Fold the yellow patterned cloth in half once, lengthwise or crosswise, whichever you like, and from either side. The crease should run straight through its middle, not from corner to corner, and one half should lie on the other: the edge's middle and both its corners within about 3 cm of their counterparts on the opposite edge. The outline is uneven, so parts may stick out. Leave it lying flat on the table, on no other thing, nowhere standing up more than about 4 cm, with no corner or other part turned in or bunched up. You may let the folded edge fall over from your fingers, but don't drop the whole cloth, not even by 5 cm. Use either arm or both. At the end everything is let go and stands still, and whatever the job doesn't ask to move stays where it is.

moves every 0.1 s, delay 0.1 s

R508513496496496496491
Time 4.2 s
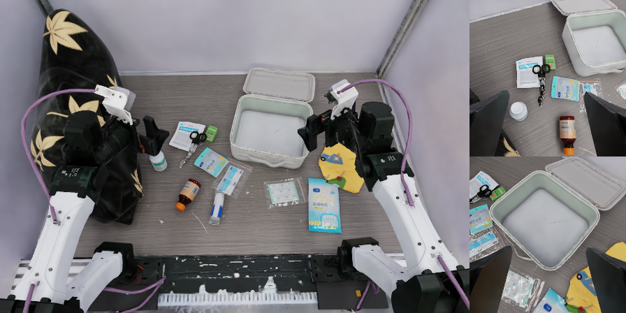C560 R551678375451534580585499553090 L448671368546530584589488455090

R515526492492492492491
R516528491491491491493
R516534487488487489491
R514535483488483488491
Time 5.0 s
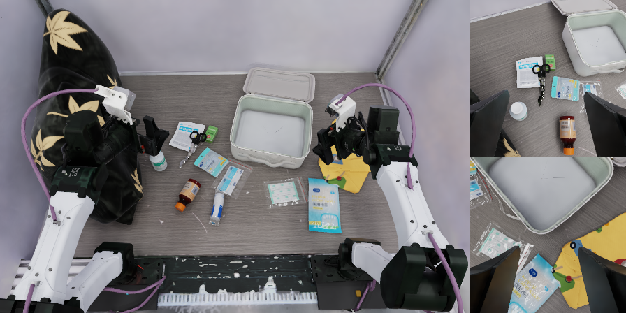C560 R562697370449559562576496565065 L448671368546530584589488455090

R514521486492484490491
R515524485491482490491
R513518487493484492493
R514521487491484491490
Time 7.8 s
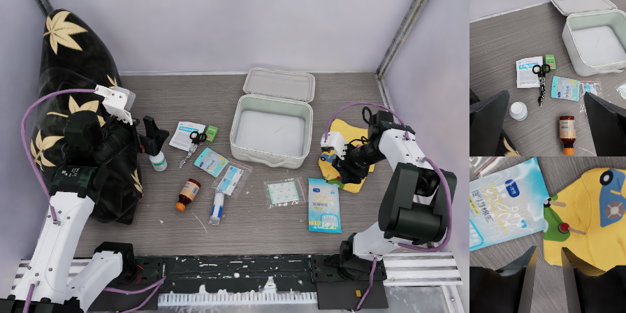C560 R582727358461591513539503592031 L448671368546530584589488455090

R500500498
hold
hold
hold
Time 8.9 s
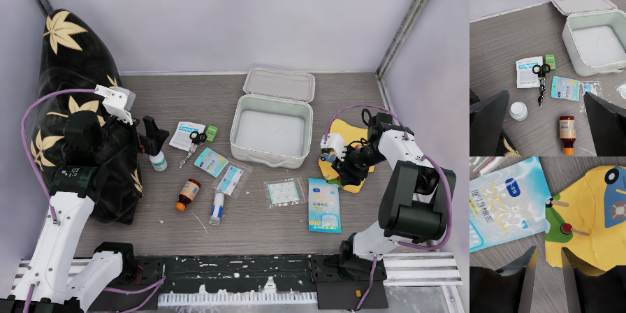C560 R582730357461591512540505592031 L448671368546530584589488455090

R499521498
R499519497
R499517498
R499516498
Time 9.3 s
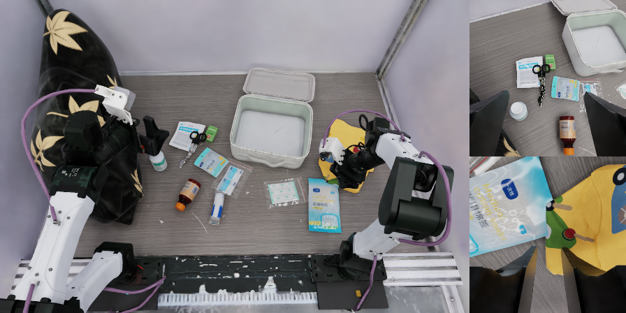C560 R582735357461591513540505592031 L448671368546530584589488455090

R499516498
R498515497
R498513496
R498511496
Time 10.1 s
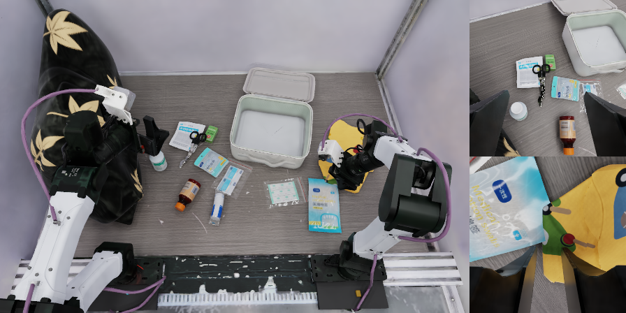C560 R582738358461591514540503592031 L448671368546530584589488455090

R498506495
R499503498
hold
hold
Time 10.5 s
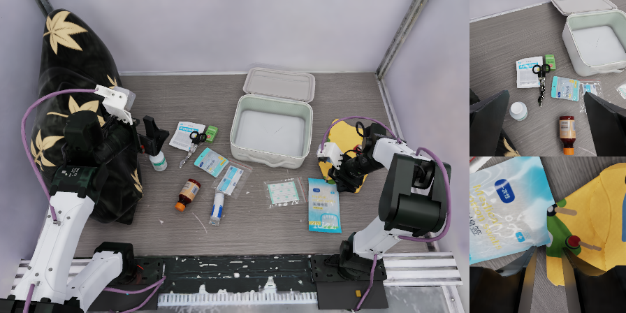C560 R582739357461591513540504592031 L448671368546530584589488455090

R499500500500500500470
R499500500500500500470
R499500498499500500480
R499500498499500500493
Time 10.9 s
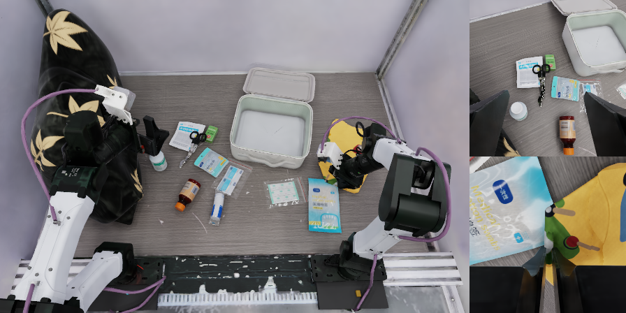C560 R582739357461591514540504592009 L448671368546530584589488455090

R500500498499500500493
R500500499499500500493
hold
hold
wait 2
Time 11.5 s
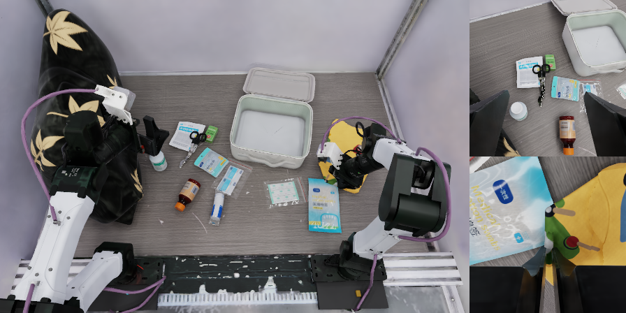C560 R582740357461591514540504592009 L448671368546530584589488455090

hold
hold
hold
R501492500
R501484502
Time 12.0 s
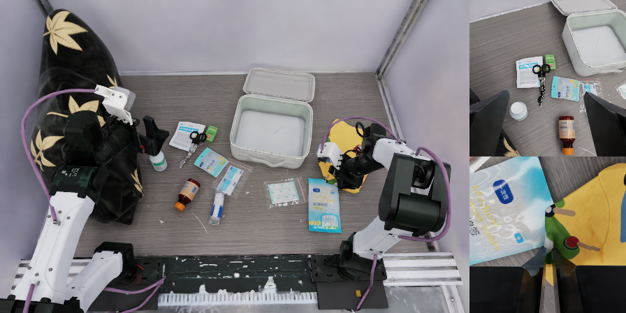C560 R581740357461591513540504592009 L448671368546530584589488455090

R503472506
R505460512
R508451519503500499493
R509447520504500499493
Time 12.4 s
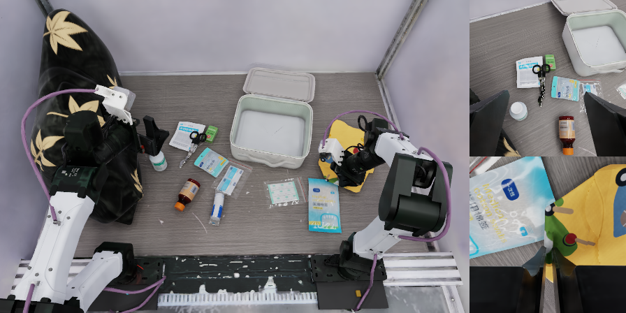C560 R582732359460591510540507592009 L448671368546530584589488455090

R511447522503500499493
R513448523
R515452527
R516458529500500500493
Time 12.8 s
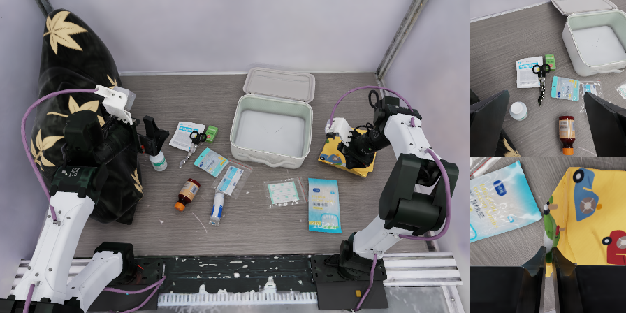C560 R585717368461591514540503592009 L448671368546530584589488455090

R517465530
R518469531
R514477523
R515482526501499500493
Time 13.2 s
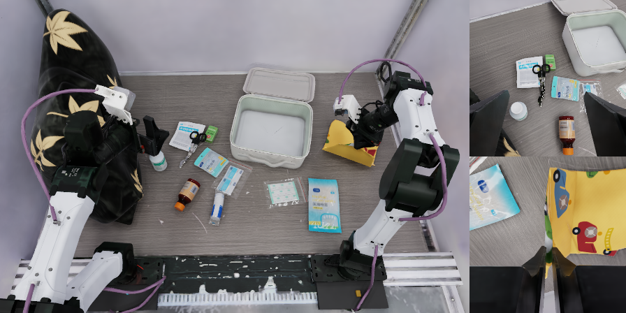C560 R590708379461591514540504591009 L448671368546530584589488455090

R516485528
R515487526
R517492531503500499493
R517496530
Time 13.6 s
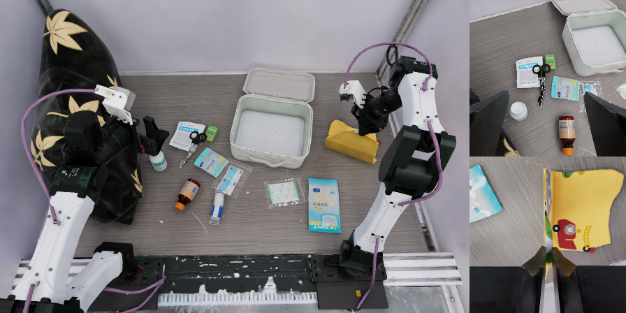C560 R594707387460591513540505592009 L448671368546530584589488455090

R514495525503500499493
R517500529504500499493
R517505528503500499493
R520508535504499498493
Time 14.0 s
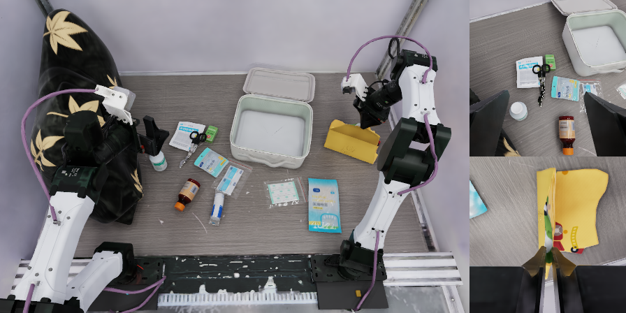C560 R597708395460591513540505591009 L448671368546530584589488455090

R520515537504499498493
R518521531503499499493
R516520526503500499493
R513511519504500499493
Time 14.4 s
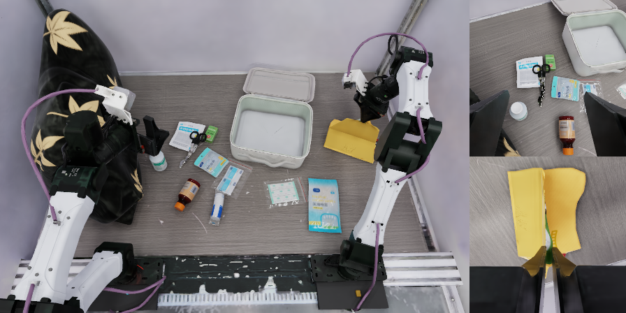C560 R601717405460591512540505592009 L448671368546530584589488455090

R512508517504500498493
R511505517506500498493
R511506518506500498493
R510505515505500498493
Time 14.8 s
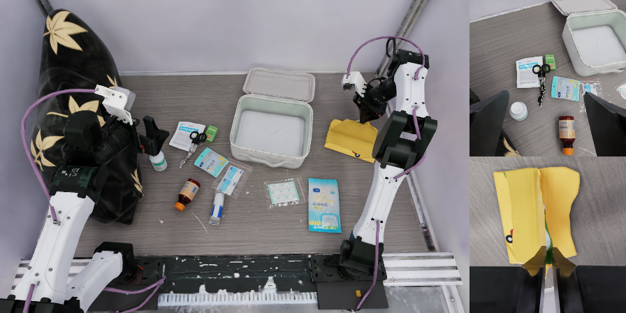C560 R602721407460591511540506591009 L448671368546530584589488455090

R510505515506500498493
R510504515506500498493
R509506514506499498493
R509508513505499498493
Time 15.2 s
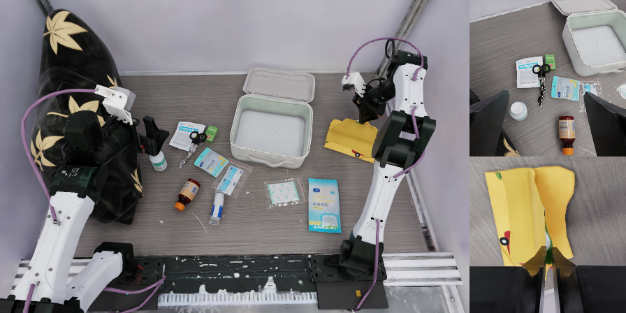C560 R603723409460591512540505592009 L448671368546530584589488455090

R508507511504500499493
R508508510503500499493
R508508510503500499493
R508502510505500498493
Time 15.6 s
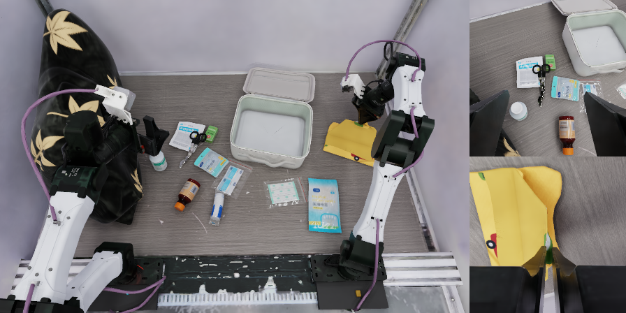C560 R603727409460591511540507592009 L448671368546530584589488455090

R508497511506500498493
R508495511506500498493
R508495511506500498493
R508495510506500498493
R508495510506500498493
R508495510506500498493
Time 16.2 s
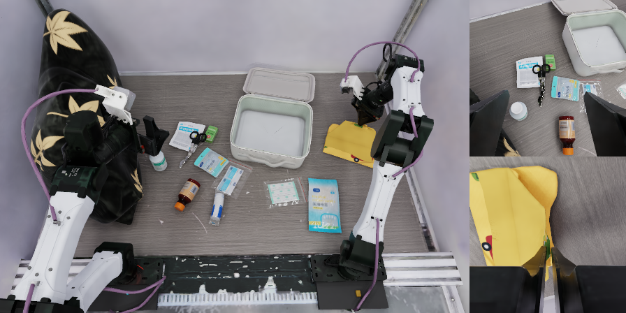C560 R604727410460591511540506592009 L448671368546530584589488455090

R506495509505500498493
R504495507504500499493
R502495505503499499493
R501496503
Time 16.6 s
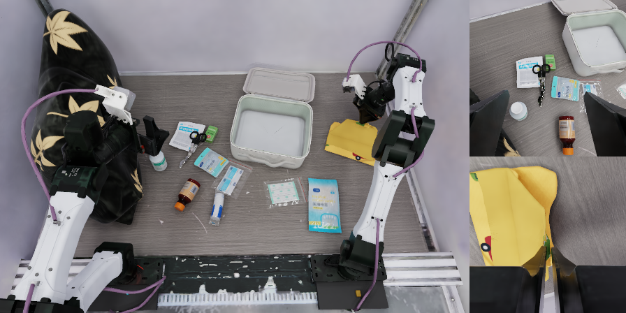C560 R605727412461591515540502592009 L448671368546530584589488455090

R500498501
R499499498
R498500497
R498501497
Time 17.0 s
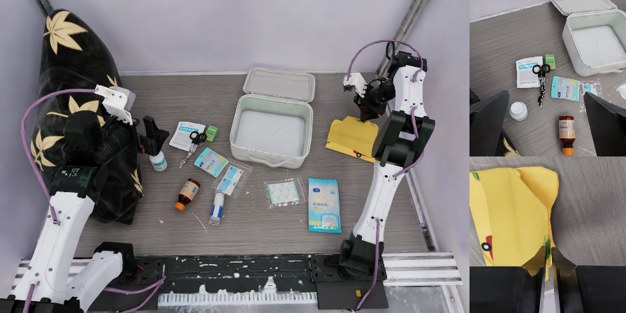C560 R606726413462591516539500592009 L448671368546530584589488455090

R498501497
R498501497
R498501497
R498501497
R498501497
R498501497
R498501497499501501525
R498501497499501501525
R499501497499500501522
R499499498
R499498500
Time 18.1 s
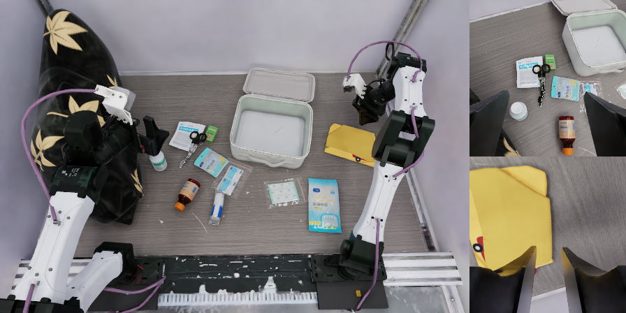C560 R605727412461591515539501592032 L448671368546530584589488455090

R499498500
R500498500
R499491499503500499508
R499484498506500498508
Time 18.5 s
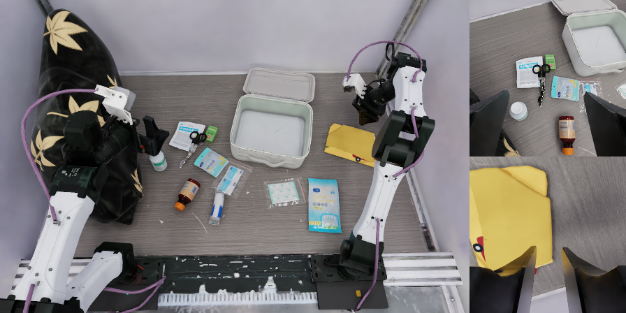C560 R605727412461591515539501592034 L448671368546530584589488455090

R495470491511500499523
R494453489518500500518
R492441489523499502530
R492438491526499504518
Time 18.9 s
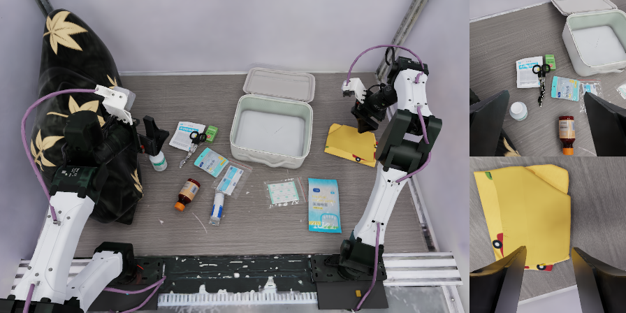C560 R602720403460590518540499592061 L448671368546530584589488455090

R491442492526498505529
R488451490524497506518
R491467497518496505513
R494480505513496503500
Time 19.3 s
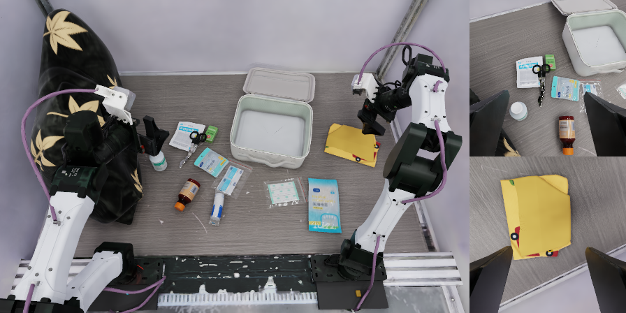C560 R600704396456583534541484590090 L448671368546530584589488455090

R498490512509497502500
R499499512506498501500
R500499510505498501500
R500500510505498501500
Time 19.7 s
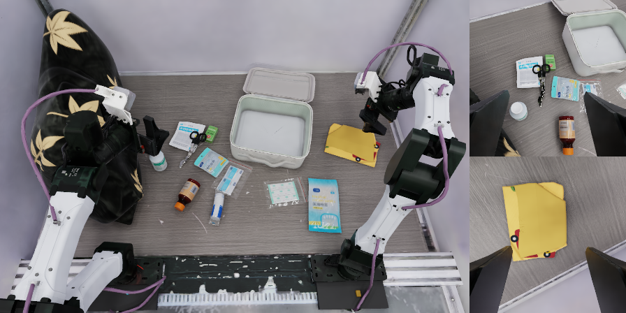C560 R599702397455581538540480590090 L448671368546530584589488455090

R500500508504498501500
R500501506
R501502503
R501503501
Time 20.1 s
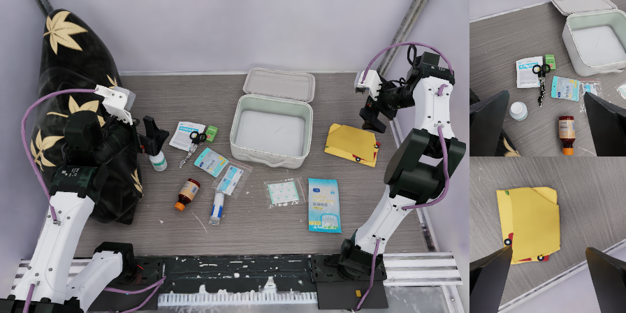C560 R599701399454579540538477589090 L448671368546530584589488455090

R501504500
R501504499
R500504499
R500503499
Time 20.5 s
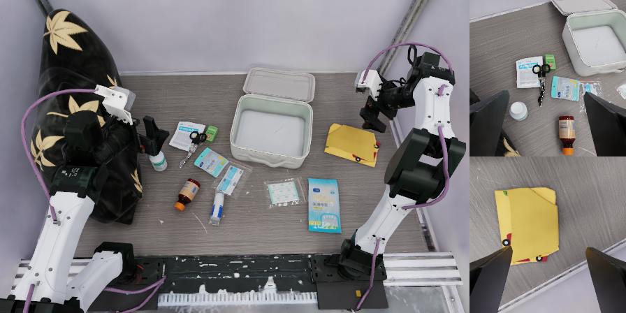C560 R599701399454579540538477589090 L448671368546530584589488455090

hold
hold
hold
hold
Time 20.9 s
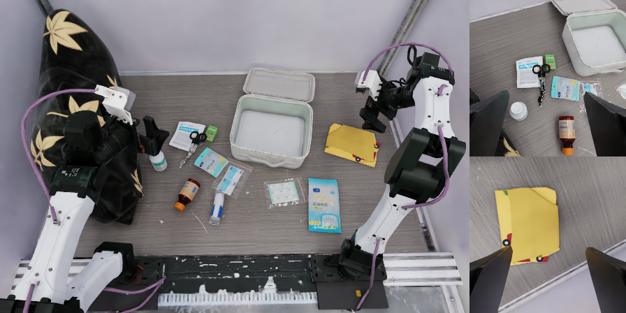C560 R599702399453579540538477590090 L448671368546530584589488455090

hold
hold
hold
hold
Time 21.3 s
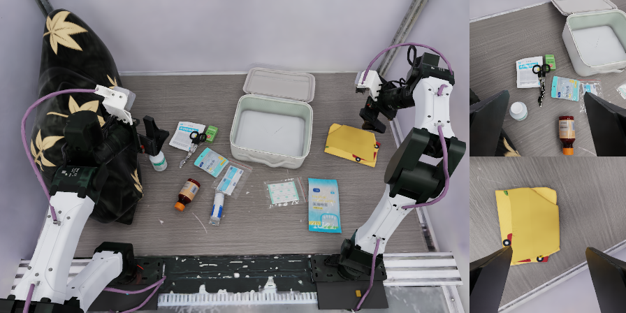C560 R599702399453579540538477590090 L448671368546530584589488455090

hold
hold
hold
hold
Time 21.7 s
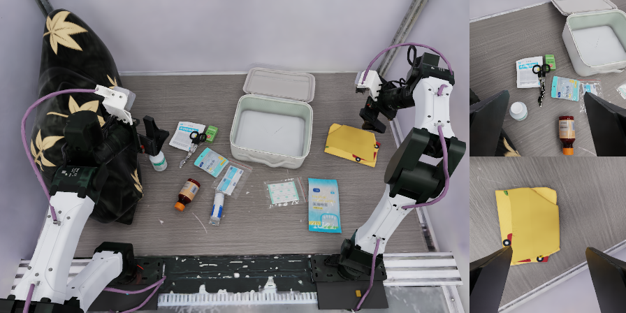C560 R599702399453579540538477590090 L448671368546530584589488455090

done
